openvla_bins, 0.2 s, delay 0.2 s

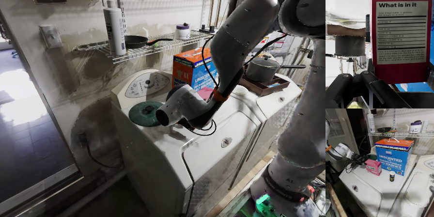R 196 -55 860, 59 -27 77, -79 -38 48, 62. Camera 562, 1 -81 -58

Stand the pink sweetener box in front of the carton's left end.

128 128 128 127 128 128 254
